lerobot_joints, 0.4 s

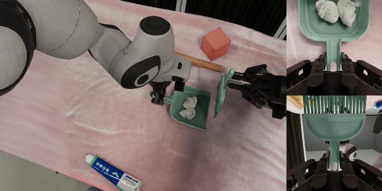R joints -21 36 10 -110 70 83 -11, 540 -106 202, -12 99 0, -99 -12 0, 19. L joints 21 27 -35 -132 21 154 9, 507 82 40, 1 -11 -99, -99 -11 0, 28. Camera 87 -14 840, 44 17 -88, 36 -93 0
{"right_j1.pos": -20.8, "right_j2.pos": 35.7, "right_j3.pos": 9.7, "right_j4.pos": -110.5, "right_j5.pos": 70.4, "right_j6.pos": 83.3, "right_j7.pos": -10.8, "right_grip.pos": 22, "left_j1.pos": 21.0, "left_j2.pos": 26.8, "left_j3.pos": -35.1, "left_j4.pos": -131.5, "left_j5.pos": 21.3, "left_j6.pos": 154.2, "left_j7.pos": 8.6, "left_grip.pos": 33}

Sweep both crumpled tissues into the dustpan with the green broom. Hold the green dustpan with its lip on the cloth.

{"right_j1.pos": -21.3, "right_j2.pos": 34.9, "right_j3.pos": 10.0, "right_j4.pos": -111.2, "right_j5.pos": 70.3, "right_j6.pos": 83.5, "right_j7.pos": -10.5, "right_grip.pos": 0, "left_j1.pos": 21.0, "left_j2.pos": 26.8, "left_j3.pos": -35.0, "left_j4.pos": -131.5, "left_j5.pos": 21.3, "left_j6.pos": 154.3, "left_j7.pos": 8.5, "left_grip.pos": 0}
